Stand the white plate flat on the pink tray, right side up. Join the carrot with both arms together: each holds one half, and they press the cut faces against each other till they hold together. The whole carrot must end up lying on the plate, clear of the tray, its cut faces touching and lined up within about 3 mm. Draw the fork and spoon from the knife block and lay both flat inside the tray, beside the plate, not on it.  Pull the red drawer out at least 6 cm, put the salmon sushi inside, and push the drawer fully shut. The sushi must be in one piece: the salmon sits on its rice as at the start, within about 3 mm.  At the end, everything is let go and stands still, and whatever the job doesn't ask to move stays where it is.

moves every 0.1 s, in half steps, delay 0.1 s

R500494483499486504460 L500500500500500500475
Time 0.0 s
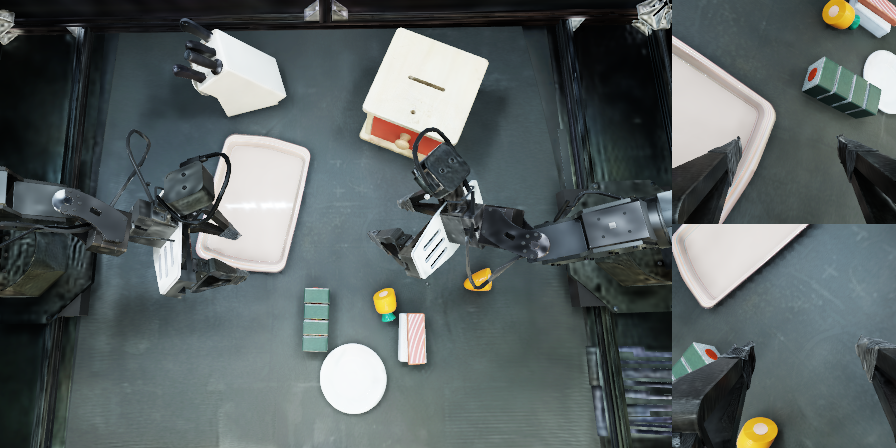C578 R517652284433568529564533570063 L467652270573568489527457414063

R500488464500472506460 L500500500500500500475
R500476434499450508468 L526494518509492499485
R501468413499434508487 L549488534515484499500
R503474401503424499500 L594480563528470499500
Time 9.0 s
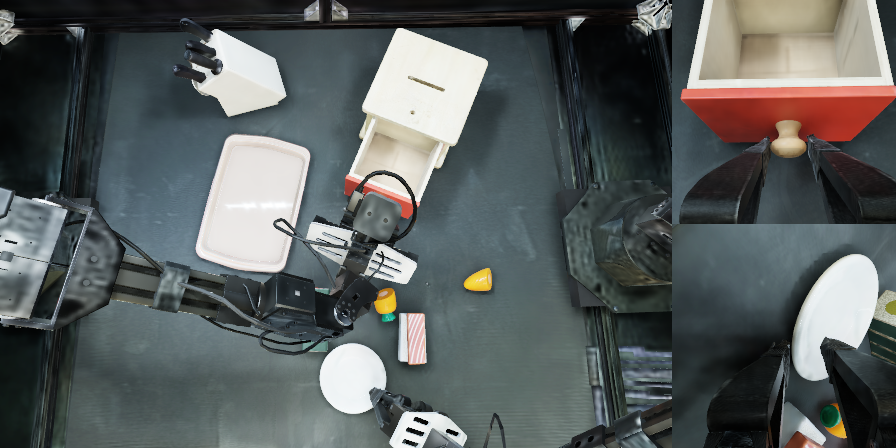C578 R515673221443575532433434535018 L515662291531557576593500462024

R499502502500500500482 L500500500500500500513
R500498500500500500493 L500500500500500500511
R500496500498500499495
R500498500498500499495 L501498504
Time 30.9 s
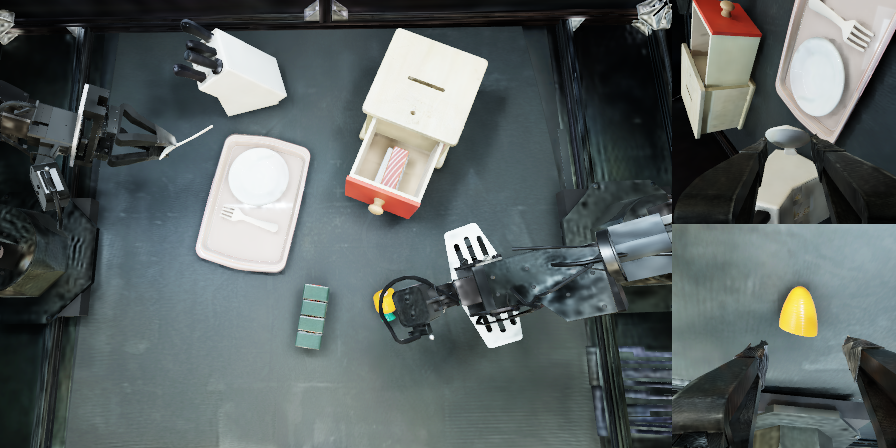C578 R554662262525596508469500595046 L442646304580559488441580503027

L529524455573576515490
L529526453572578513490
L529526453569580510490
L531528454567582509490
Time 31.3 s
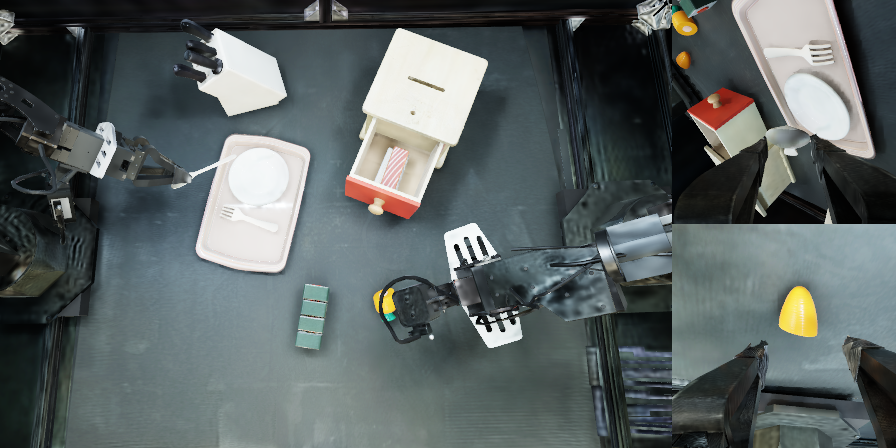C578 R554662262525596508469500595046 L447651295567572481453560564027

L531532454566584506490
L531534454564588504490
L531538454561588502490
L532540456559586502490
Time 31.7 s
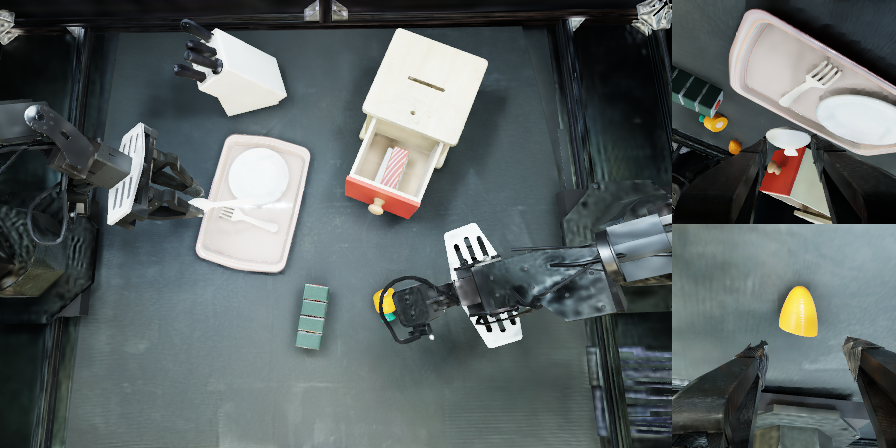C578 R554662262525596508469500595046 L451656286554582479498526596027

L528546463549572500490
L525550473539558499490
L517558487524534498490
L512564496513516500490
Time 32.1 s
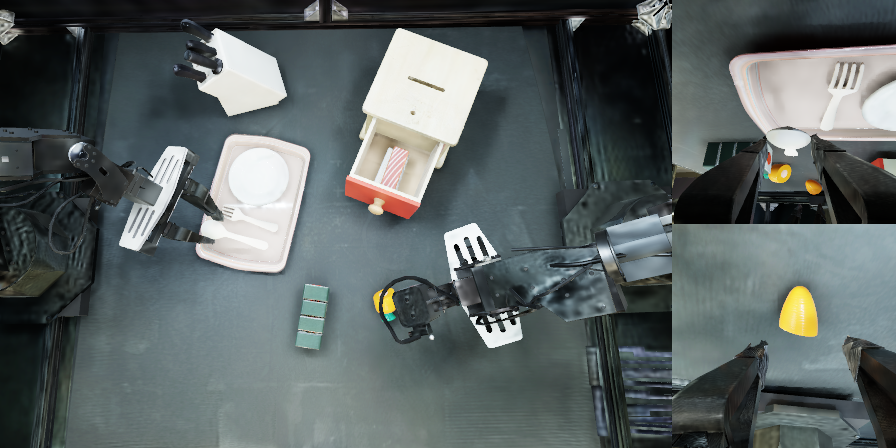C578 R554662262525596508469500595046 L455664280547586480537502593027

L504556501
L496546501
L494530500
L492518497
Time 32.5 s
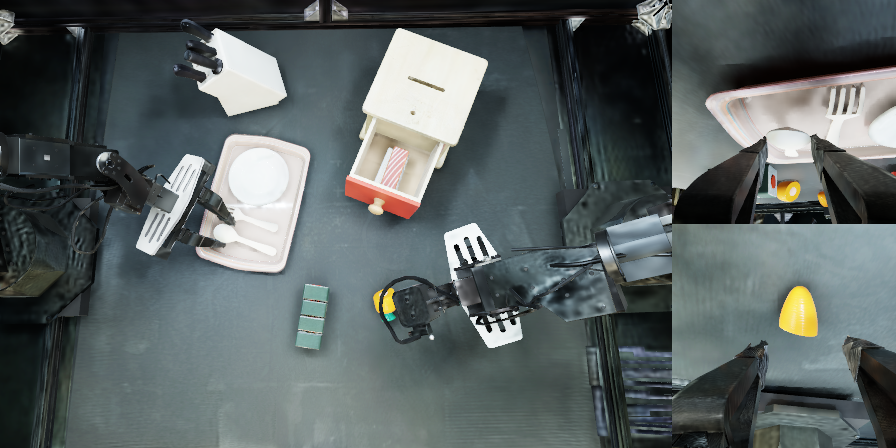C578 R554662262525596508469500595046 L457671281547586481538499592027

L492512497
L492510497
L492510497
L491510497
